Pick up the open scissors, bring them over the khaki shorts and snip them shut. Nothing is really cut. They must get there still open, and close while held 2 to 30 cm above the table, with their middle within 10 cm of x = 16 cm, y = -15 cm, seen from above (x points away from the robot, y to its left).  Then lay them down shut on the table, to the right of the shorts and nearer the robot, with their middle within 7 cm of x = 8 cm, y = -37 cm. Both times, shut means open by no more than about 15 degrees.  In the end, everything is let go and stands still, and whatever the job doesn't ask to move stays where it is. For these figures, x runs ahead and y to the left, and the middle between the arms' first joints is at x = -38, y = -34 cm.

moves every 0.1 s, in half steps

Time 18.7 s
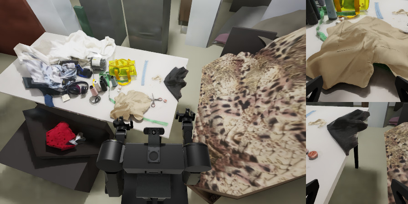C558 R556783409502532595600503497099e565784290 L438784393499534594600501501099e428781272

R489498510495494497460
R476498521489486495460
R458486545484474490460
R448480561479466485460
R437482571473460483472
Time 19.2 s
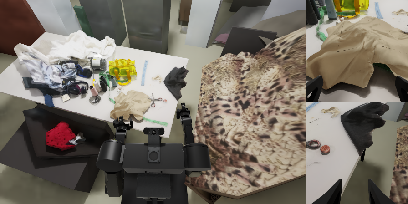C558 R547781417487547587599497517029e570782303 L438784393499534594600501501099e428781272

R431486571469458482487
R430492575468456480500
R431496578468456480500
R436506577466458479500
R438512575466460479500
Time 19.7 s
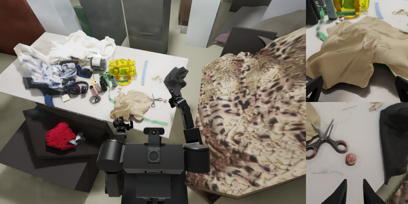C558 R528777434467571561583491556022e574770337 L438784393499534594600501501099e428781272

R437520573464458479500
R433524572462458480500
R432540566463464483500
R432556557465466483500
R460578529474480489500
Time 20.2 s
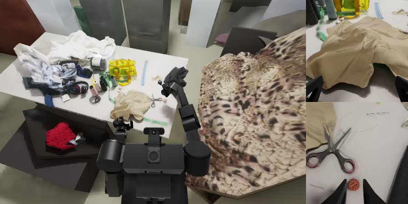C558 R513781451462587531558496581022e567748366 L438784393499534594600501501099e428781272

R487592511482492491500
R506586493485500492500
R505562489489500495500
R495528495
R491512496
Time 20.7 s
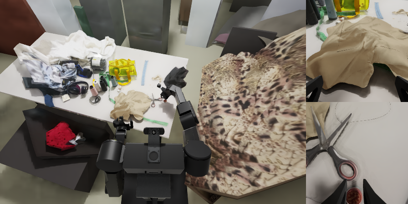C558 R514795451463590524557501582022e564743370 L438784393499534594600501501099e428781272

R490500500
R490498500
R492498500
R494500500
R498500500
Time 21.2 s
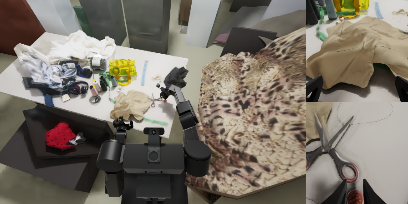C558 R512794451464590524556501583022e563742371 L438784393499534594600501501099e428781272

hold
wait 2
R495510505
R489520510
R492528508
R495530505
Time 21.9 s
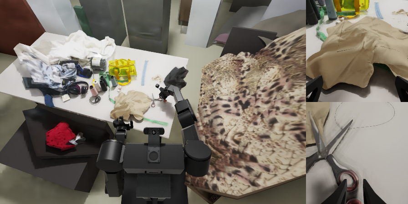C558 R510798453463590525556500583022e560739373 L438784393499534594600501501099e428781272

R504534501
R507536498
R505526497
R503516497
R502506500
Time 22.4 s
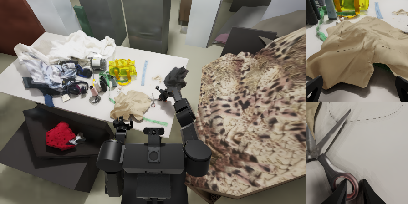C558 R511803452464590524556501583022e558737375 L438784393499534594600501501099e428781272

hold
hold
R500504498
hold
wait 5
R500502500500500500479
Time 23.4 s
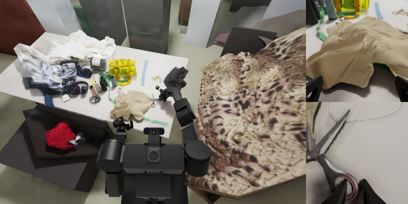C558 R511803453464590524556501583016e557736375 L438784393499534594600501501099e428781272

R500500500500500500479
R500500498500500500490
R500500500500500500492
R498500500502500500493
R498500500502500500493
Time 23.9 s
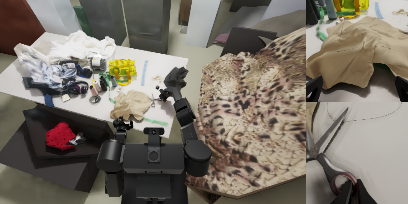C558 R511803453464590524556500583008e557736375 L438784393499534594600501501099e428781272

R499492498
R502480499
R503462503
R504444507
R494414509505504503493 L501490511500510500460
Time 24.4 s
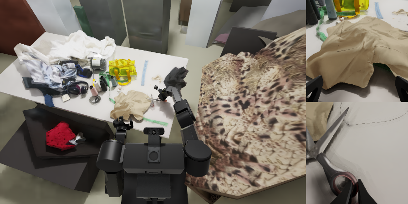C558 R509798450467592521555501583008e558740373 L439784392500534594600500500093e426781273

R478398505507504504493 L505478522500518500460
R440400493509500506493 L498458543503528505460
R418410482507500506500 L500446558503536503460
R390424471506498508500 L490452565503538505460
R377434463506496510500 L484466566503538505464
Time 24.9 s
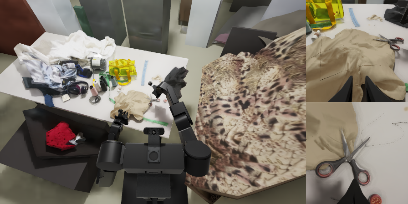C558 R495781445468592523557500582000e554746369 L443774403530533589595498469009e411778285

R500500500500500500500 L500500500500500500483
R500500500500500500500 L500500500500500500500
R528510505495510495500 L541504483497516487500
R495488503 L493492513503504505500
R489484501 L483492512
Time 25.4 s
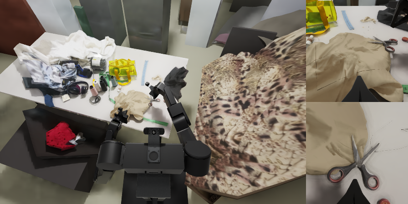C558 R492781444467592522557501582000e551747369 L444773403534532588593498464000e407777288

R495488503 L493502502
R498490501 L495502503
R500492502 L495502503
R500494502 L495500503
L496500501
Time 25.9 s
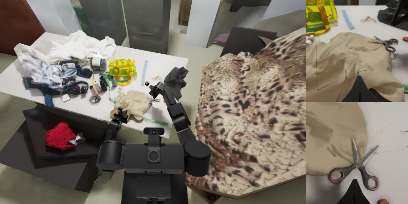C558 R491780444466591523557501582000e551747369 L443774404534533588594498465000e407777288

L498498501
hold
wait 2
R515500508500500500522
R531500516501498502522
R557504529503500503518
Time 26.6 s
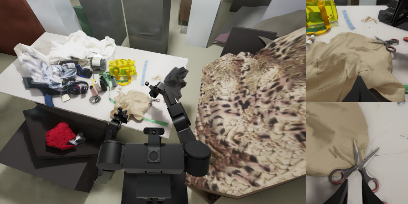C558 R491780444464590523554500584019e552747369 L443773404534533588594498465000e407777288

R582510537
R584532535500506500500e554470514
R565550529e542474513
R545570511498500491500
R528574503496500493500
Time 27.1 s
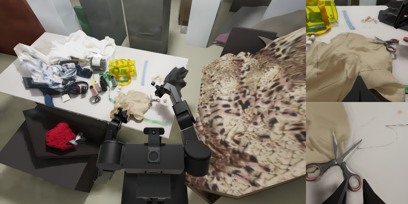C558 R501788450460588526555500583021e558743371 L443773404534532588594498465000e407777288

R521558499495500495500
R520544501495502495500
R517520504
R516508504500502494500
R511500505
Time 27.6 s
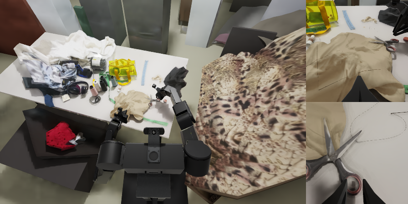C558 R503795450461589524556502583021e558743371 L443773404534532588594498465000e407777288

R509500504
R510502502
R510502502
R507500504
R507498504
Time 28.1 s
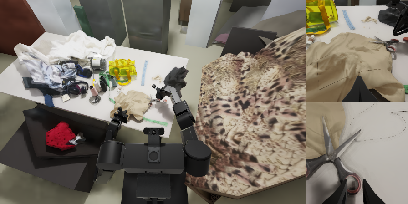C558 R503795450462589525556501583021e558743371 L443773404534532588594498465000e407777288

R505498503
R504502501
R502504499
R502504499
hold
R509512498
R517520498497500497500
R519530499
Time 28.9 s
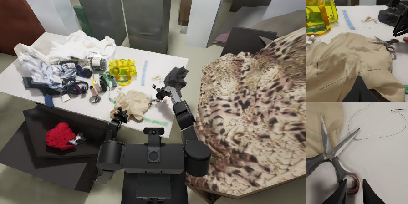C558 R504797450463590524556501583021e558742372 L443773404534532588594498465000e407777288

R518534500
R511532499
R505532497
R502522499
R502514500
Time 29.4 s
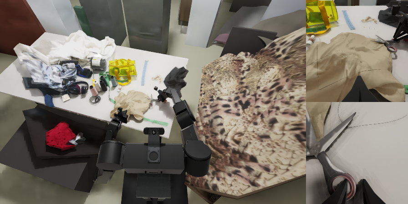C558 R508803451464590524557500582021e558740373 L443773404534532588594498465000e407777288

R496506499
R493506496
R491506494
R491506494
R491506494
R491504496
R491502496
R493504496
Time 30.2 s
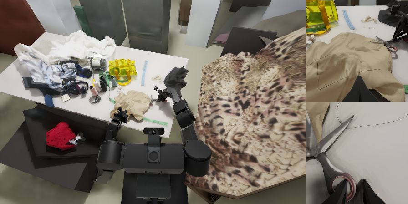C558 R507803451464590524556500583021e557739373 L443773404534532588594498465000e407777288

R495502497
hold
hold
hold
R500502498500500500479
R500502498500500500479
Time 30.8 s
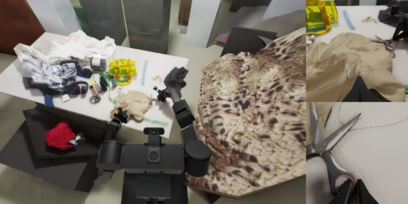C558 R507803451464590524556500583010e557739373 L443773404534532588594498465000e407777288

R500502498500500500490
R502504499500500500492
R502504499500500500492
R503504497498500500492
R502504499
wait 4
R502490499
R502478500
R496452501
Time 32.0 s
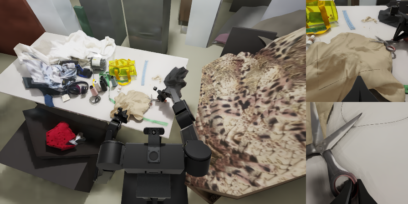C558 R507803449467592521556501583008e557741373 L443773404534532588594498465000e407777288

R495430505
R473396508511496505492
R453374507514494503492
R413374493517488504492 L501498513500508502500
R393388482518484502492 L501496527498516501500
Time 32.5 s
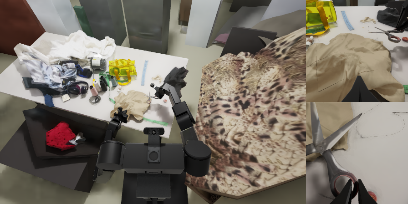C558 R501786446470593522553497585008e557745370 L443773405537532587592499462000e405776291

R370414468516480504492 L492496549497526503500
R370432466516482502492 L487506561497532503500
R400456471513486499492 L485518562497526505500
R418472475511488499492e472482512 L490524557495518503500
R444478486509494498492e488476516 L512524534494510499500
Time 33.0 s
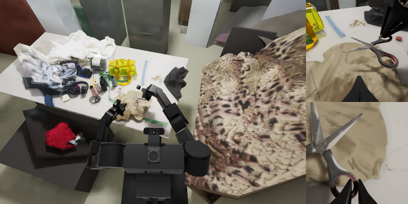C558 R476779437468592524543491590008e546746370 L442771418554533578582501443000e395769307

R461478490509492498492 L518520519494502500500
R478466507508496502492 L517514504
R487466511508498502492 L516510500
R487466511506498501492 L515508499
R487468509505498503492 L515508499
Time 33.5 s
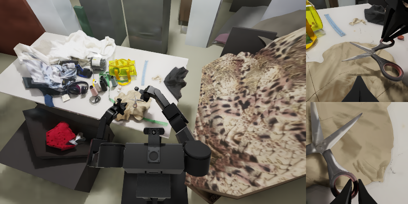C558 R474780436469592525542490590008e546745370 L442772420554535577582502442000e395768310

R487468509505498503492 L515508499
R488470507505498503492 L515508499
R490474508 L511506499
R493484502 L504504499
R496494501
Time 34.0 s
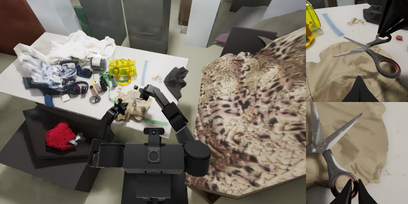C558 R473776437468591527541488590008e545744371 L444773420555535576581500442000e396769310

hold
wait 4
L514502493
L530504487
L548500479
L558500473
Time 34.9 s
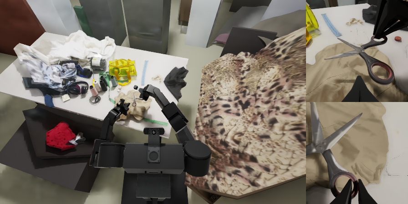C558 R473776437468591527541488590008e545744371 L449774419553535577582501443000e399771310

L559502478
L560500484
L559498494
L557498502
L548498508
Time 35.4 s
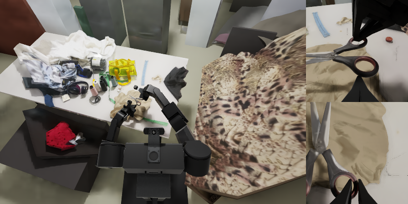C558 R473776437468591527541488590008e545744371 L462776417554536576582500442000e407775311

L538492514
L516490510
L503496505
hold
hold
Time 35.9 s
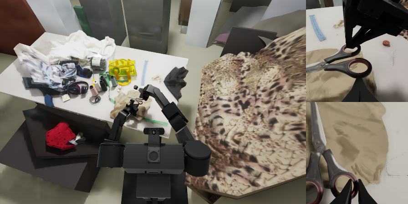C558 R473776437468591527541488590008e546744371 L466775419555535576581500442000e409776312

L487500484
L475498469
R518500494 L456496444
R534502488500502498492e542504498 L436498426
R567504480502504499492e574518485 L436490426501500502540
R609518478504506491492 L446480435501500502540
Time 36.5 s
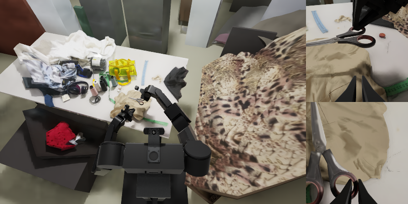C558 R478774434468591527541488590008e552745370 L457774406555535576581498442018e403774300

R625526469503508497492 L460478455503500503540
R619524462502508499492 L470482464503500503540
R621526462504508499492e612526449 L481490479501500502540
R620530464504508499492e614514448 L488494489501500502540
R625546463504506491492 L491494496502500500530
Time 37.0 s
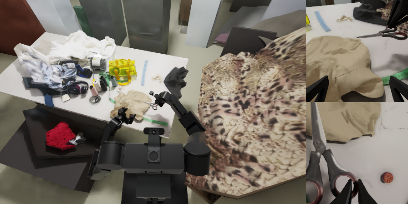C558 R506781426470590531547485587008e576753358 L453772401555535576581499442088e399772294

R612558458503506495492 L491494496502500500517
R587570464 L491496496500500502506
R579572474e560506451 L491496496
R554568489499506496492e536502472 L493496496
R541570494498504491492 L495498497
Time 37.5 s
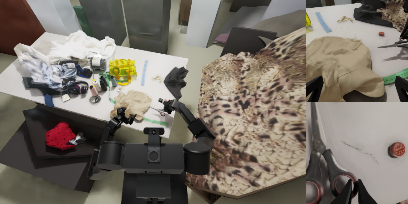C558 R520795420470589534549484586008e589756348 L452772401555535576581500442099e398772294

R522560495498502493492
R521554491495502495492
R518538494
R517532496498502493492
R516524496500502494492
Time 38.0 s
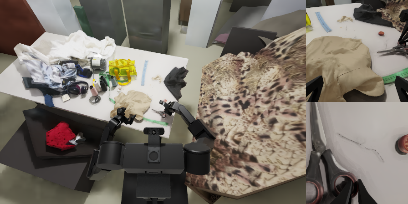C558 R522802420471590534550484585008e589756347 L452772400555535576581500442099e398772293

R512520495
R510516494
R509514496
R509512496
R509512496
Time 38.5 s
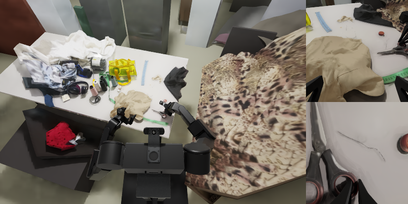C558 R522803419472590534549484585008e589757347 L452772400555535576581500442099e398772293

R507512496
R509508498
R507506498
R507506498
R505506497
R505506497
R505506497
R505506497
R505506497
R504506499
R502506499
R503506497
R502506499
R502506499
R502506499
R502504499498500500514
R502504499498500500509
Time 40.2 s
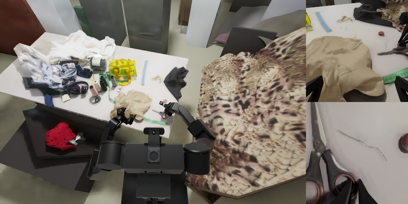C558 R522803419472590534550483585012e589757346 L452772400555535576581500442099e398772293

R504496501498500500508
R501486502
R501464504
R498440508
R495418513505500503500
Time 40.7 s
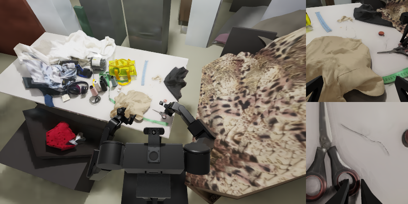C558 R523801417476592529549486586016e589756347 L452772400555535576581500442099e398772293

R495400519509498506500
R499410520509498506529
R503430519509500504529
R501454513505500503518
R500464510505500503500e510482509
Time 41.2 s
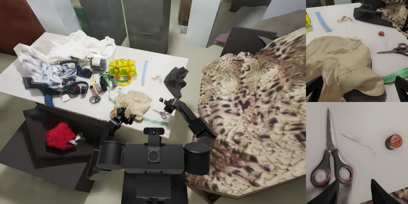C558 R523791418474592531549485586043e591754349 L452772400555535576581500442099e398772293

R501468513505500503500e510482509
R501472511506498501500
R496476507
R496476507
R498478508
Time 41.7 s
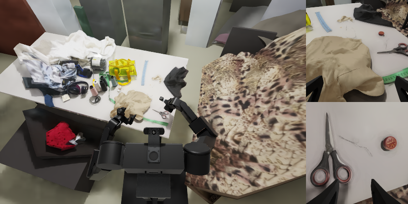C558 R523788420474591532549484586043e591753349 L452772400555535576581500442099e398772293

R501486504
R502496500
hold
hold
hold
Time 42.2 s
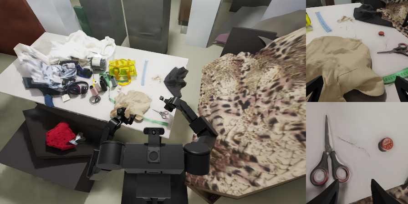C558 R523787420474591533549483586043e592752350 L452772400555535576581500442099e398772293

hold
hold
hold
hold
hold
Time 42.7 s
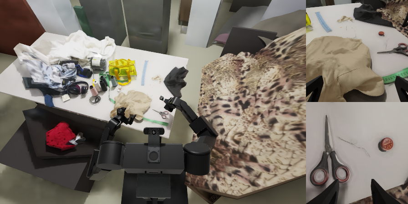C558 R523787420473591533549483586043e592752350 L452772400555535576581500442099e398772293

hold
hold
hold
hold
hold
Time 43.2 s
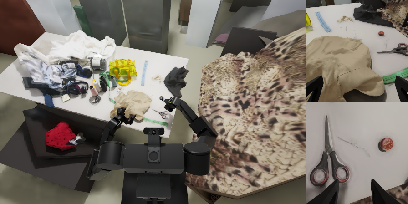C558 R523787420473591533549483586043e592752350 L452772400555535576581500442099e398772293

done
